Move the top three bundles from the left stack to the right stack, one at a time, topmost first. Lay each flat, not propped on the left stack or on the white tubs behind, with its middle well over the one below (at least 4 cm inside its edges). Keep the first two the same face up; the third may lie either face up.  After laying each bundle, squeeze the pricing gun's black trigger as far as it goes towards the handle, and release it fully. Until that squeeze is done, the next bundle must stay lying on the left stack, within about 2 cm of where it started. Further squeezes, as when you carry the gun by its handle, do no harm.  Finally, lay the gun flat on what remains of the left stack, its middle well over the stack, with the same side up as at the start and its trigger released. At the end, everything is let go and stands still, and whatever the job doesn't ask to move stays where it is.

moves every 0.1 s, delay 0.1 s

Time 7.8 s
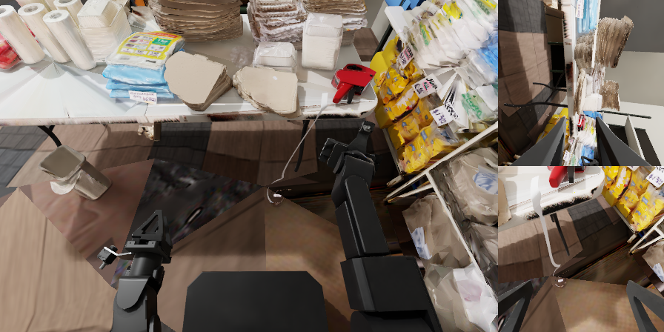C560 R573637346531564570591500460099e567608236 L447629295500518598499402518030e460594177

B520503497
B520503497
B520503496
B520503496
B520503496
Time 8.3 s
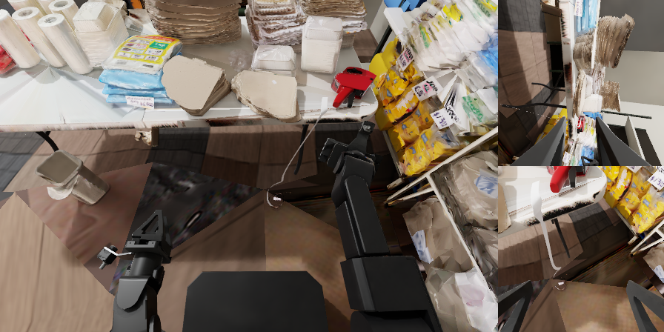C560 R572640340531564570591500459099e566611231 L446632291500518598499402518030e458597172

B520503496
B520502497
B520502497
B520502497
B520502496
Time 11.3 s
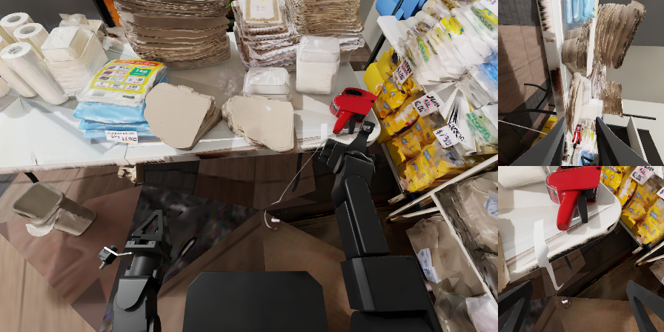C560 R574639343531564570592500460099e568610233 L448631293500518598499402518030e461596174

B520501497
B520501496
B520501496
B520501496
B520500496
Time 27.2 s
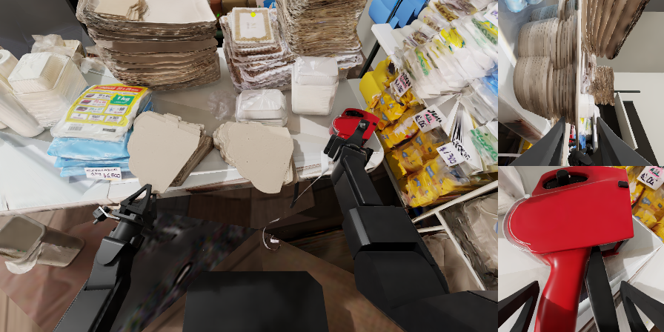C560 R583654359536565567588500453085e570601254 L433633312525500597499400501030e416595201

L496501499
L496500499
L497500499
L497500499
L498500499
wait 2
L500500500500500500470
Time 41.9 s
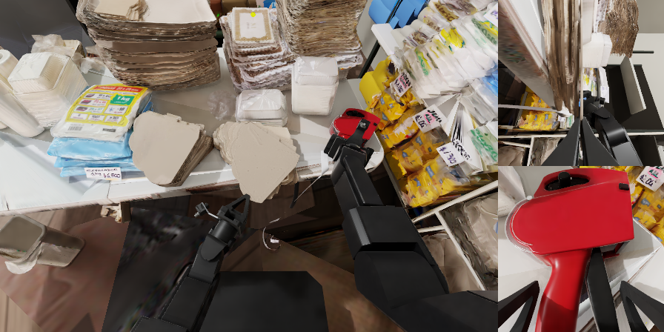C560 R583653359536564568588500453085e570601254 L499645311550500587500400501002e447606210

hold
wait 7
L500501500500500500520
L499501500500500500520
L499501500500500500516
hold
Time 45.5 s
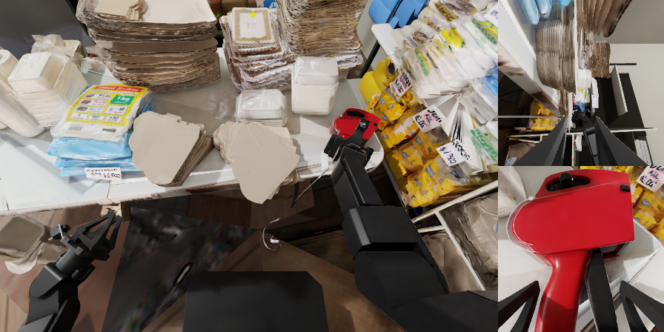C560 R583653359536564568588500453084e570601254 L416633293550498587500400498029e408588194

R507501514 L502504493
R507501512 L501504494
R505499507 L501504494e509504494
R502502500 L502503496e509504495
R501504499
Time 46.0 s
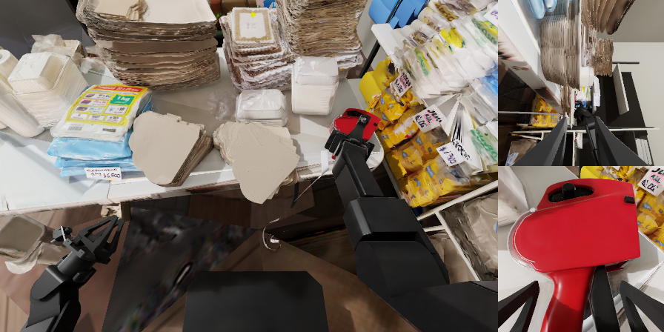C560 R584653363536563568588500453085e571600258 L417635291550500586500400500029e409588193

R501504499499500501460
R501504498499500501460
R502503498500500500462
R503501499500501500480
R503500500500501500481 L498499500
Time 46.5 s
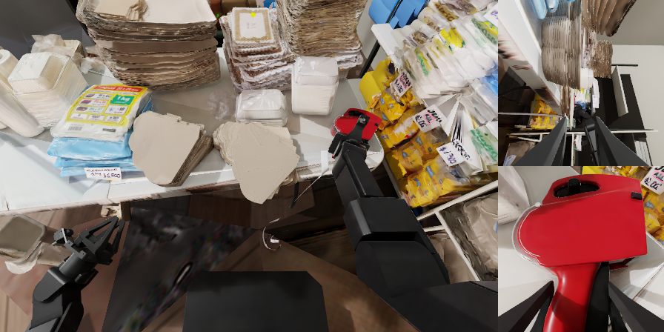C560 R584653363535564569589501454053e571600258 L417635291549500587499400500029e410589192

R502501499500501500481
R502502499499501500481
R502501499
R501502499
R501502499
R501502499
R500490497
R500479495
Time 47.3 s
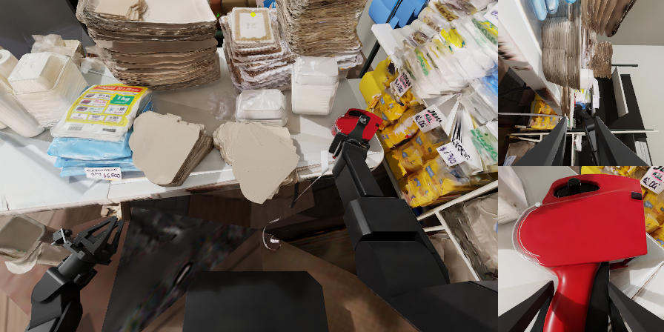C560 R584653363535565567588501453053e571600257 L417635291549500587499400501029e411589192

R498463493503498499490
R496452492505497498490 Le515508498
R493441488508496498490 Le518510497
R489435485509495498490 L500497504503497498500
R488438481510495498490 L506499503
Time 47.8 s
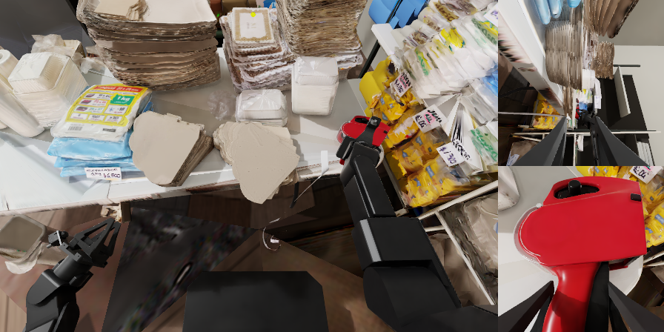C560 R585645351535571562588498452053e574603246 L416636290549502587500400502029e414590191

R488447477509495499490 L503500502
R489460480507495499490 L501500502e514508500
R490466486507496498490 L501500502e517509500
R492475496506497499490 L499498503
R492477505507497499490
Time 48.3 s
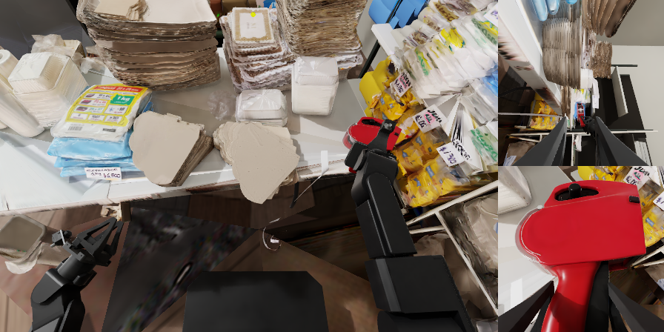C560 R583634338533569565590499456053e577605232 L417635290549499587499400500029e417592191

R493479509506498499490
R493481508506498500490
R493481508506497500490
R493481508506498500490
R495486506504499499490
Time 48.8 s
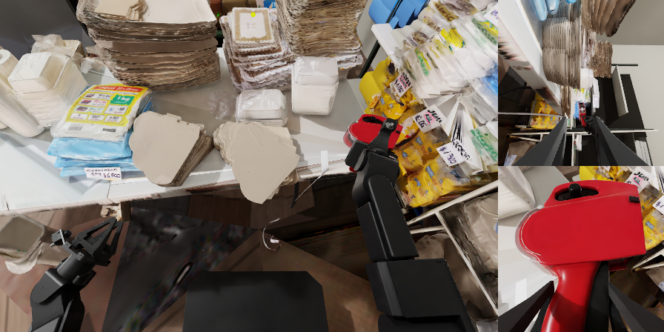C560 R583631339533566567590500457053e577605231 L417635290549500587499400500029e418592191

R496493504
R498495503
R499495503
R500496502
R499498502
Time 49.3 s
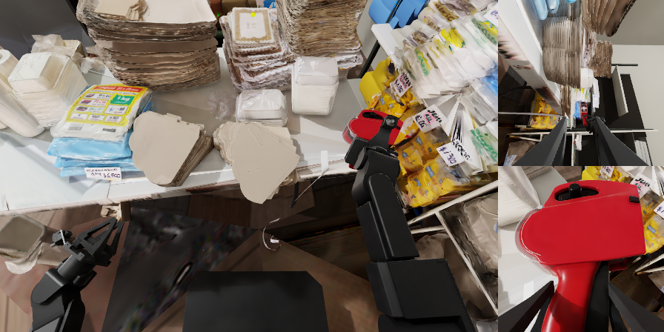C560 R582628340532565569590500457053e577605232 L417635290549500587499400500029e418592191

hold
hold
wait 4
R488499499500495500490
R476497498501491500490
R459494495502486500490
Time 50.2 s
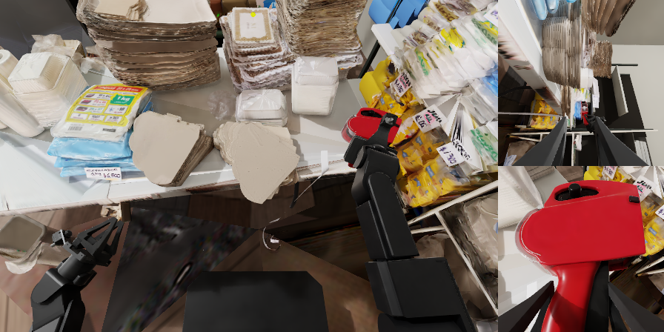C560 R579627341530564571592500461053e577605232 L417635290549500587499400500029e418592191

R451495491501484500490
R440496489501480500490
R435496490501478500490
R432495491501478501490
R432494492501478501490
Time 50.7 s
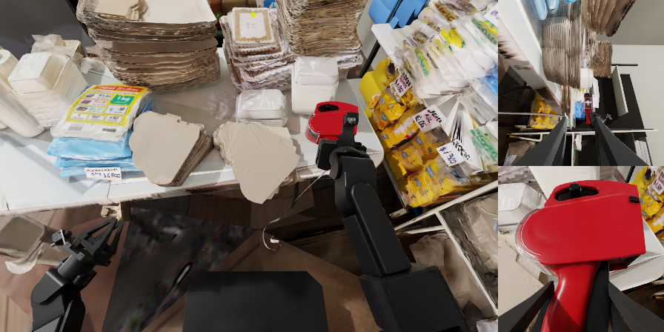C560 R553623339506561579600500493053e576605230 L417635290549500587499400500029e418592191

R431495493501479501490
R429496495501479501490
R428495498501479502490
R429498499500479502490
R432505499499480501490
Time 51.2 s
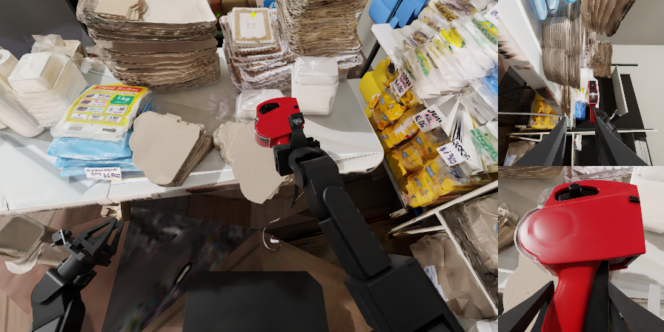C560 R519619336476559577595498530053e573605236 L417635290549500587499400500029e418592191

R433509499498480501490e480499525
R433509502497480501490
R433508505498480502490
R434507507499480501490
R435510506497480500490
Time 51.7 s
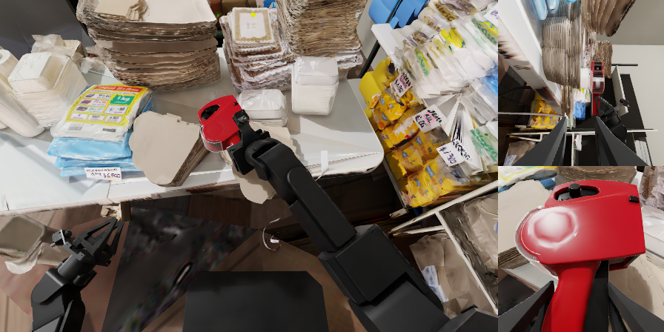C560 R488619338450558564578498563053e565603251 L417635290549500587499400500029e418592191

R434512506497481501490
R434512507497483501490
R441514505496487500490e468479540
R446515503496491499490e468478536
R460516500497494498490
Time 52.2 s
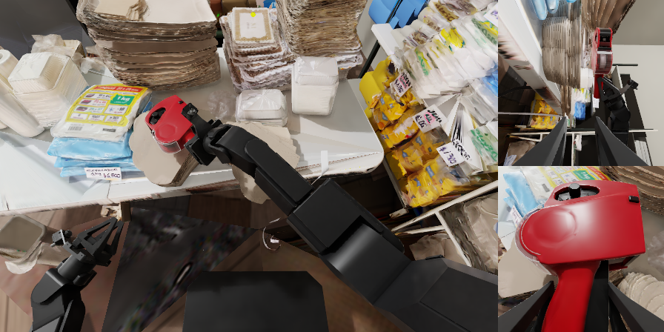C560 R458621341433557547556498583053e552595270 L417635290549500587499400500029e418592191

R469517497496497500490
R479520496497500501490
R489517497e492493508 Le499500500
R490517497e494492510
R491515498
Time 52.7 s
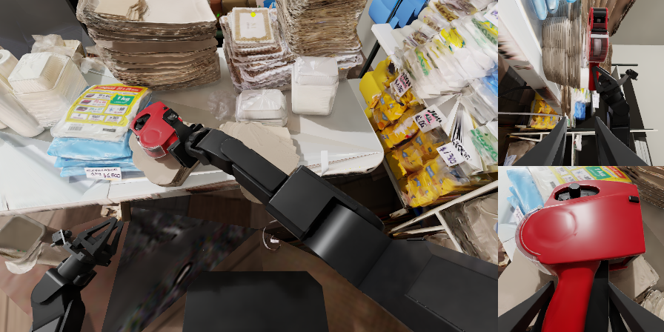C560 R447626341431557544554500584053e544590277 L417635290549500587499400500029e418592191

R495519500
R495515498497500499490
R493507496
R494503497
R495503496
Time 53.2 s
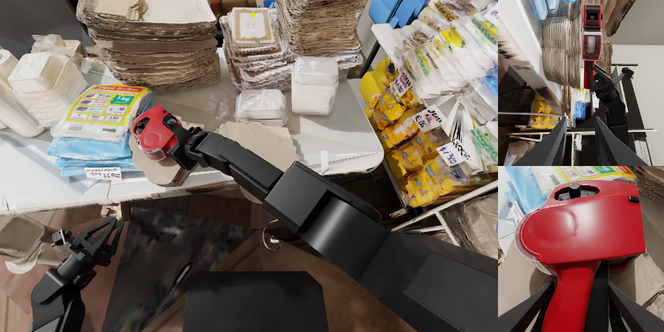C560 R446630342431558544553499585053e543588279 L417635290549500587499400500029e418592191

R495503496
R495503496
R496503497
R498503498
R500503499
R500502499
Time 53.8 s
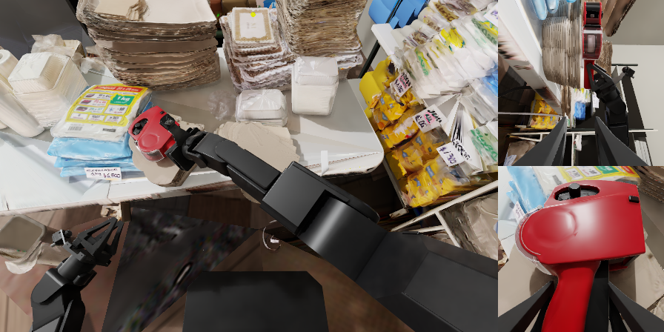C560 R445630341431558543553500585053e542588279 L417635290549500587499400500029e418592191

R500502499
R500502499
R500502499
R500502499
R500502499
R500502499
hold
R500502499
R501502499
hold
R501502499
R501502500
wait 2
R501502499
R501502500500500500534
R501501500500500500534
R501501501500501500527
R501501501500501500507
hold
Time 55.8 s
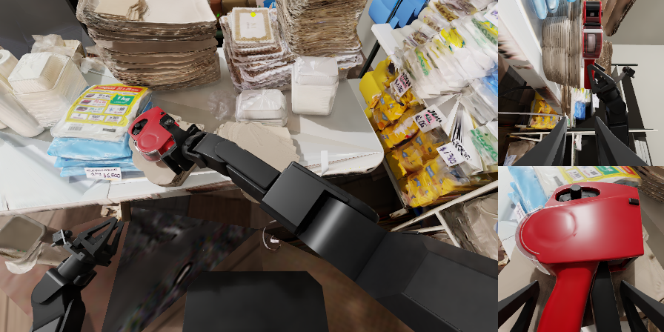C560 R445630341431558543553500585085e542588279 L417635290550500587499400500029e418592191

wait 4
R506492496
R513482492
R518467487
R529466488
R532465488e539508493
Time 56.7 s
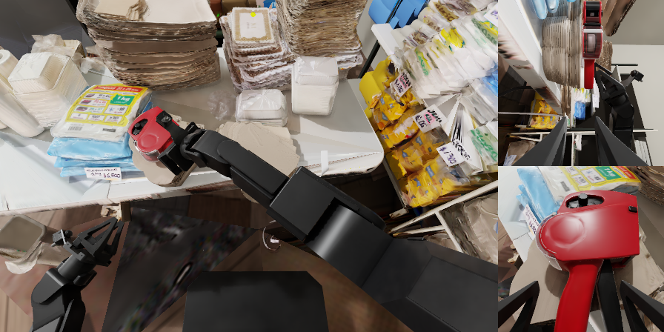C560 R448623337432560542552500585085e546590277 L417635290550500587499400500029e418592191

R529461486e537505495
R523466486503498501500
R516472488502499502500
R510487491
R508496496
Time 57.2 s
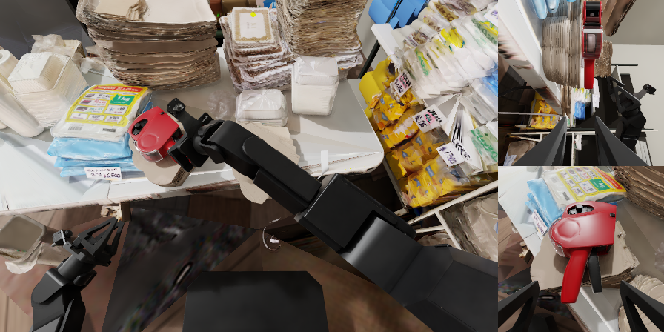C560 R457609332431558543553500585085e558593274 L417635290550500587499400500029e418592191

R507501500
R507501500
R507501500
R506501500
R503501499
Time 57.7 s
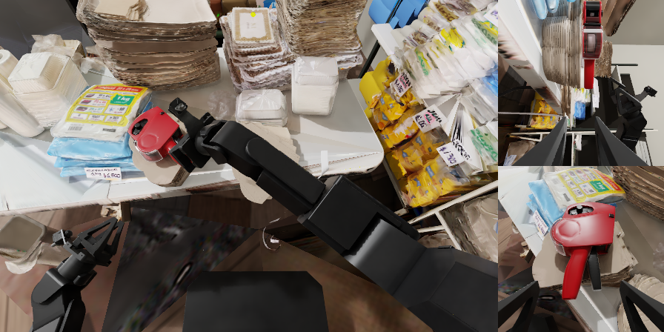C560 R459609332431558543553500585085e559593274 L417635290550500587499400500029e418592191

hold
hold
hold
hold
hold
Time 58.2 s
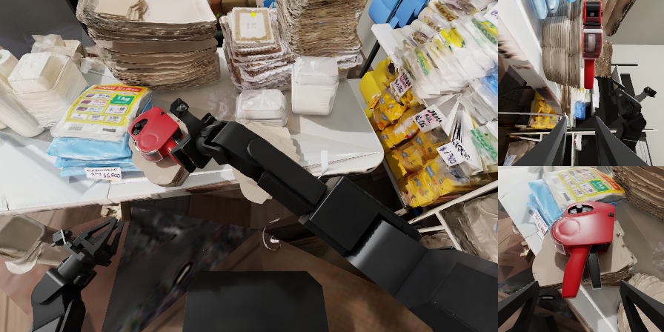C560 R459609331431558543553500585085e560593273 L417635290550500587499400500029e418592191

hold
hold
hold
hold
hold
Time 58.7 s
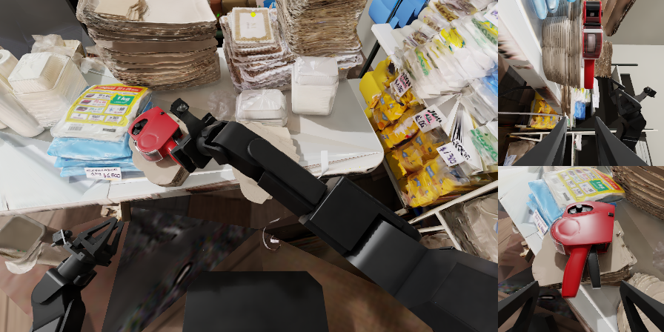C560 R459609331431558543553500585085e560593273 L417635290550500587499400500029e418592191

hold
hold
hold
hold
hold
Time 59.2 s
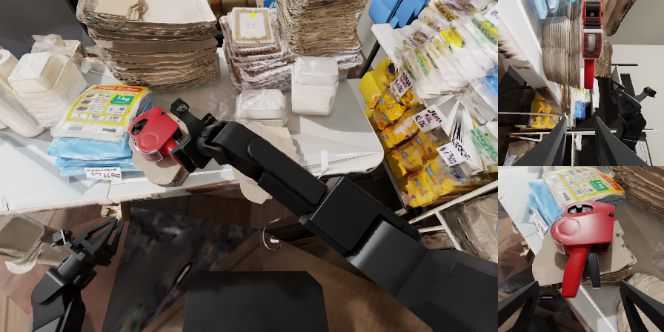C560 R459609331431558543553500585085e560593273 L417635290550500587499400500029e418592191

done
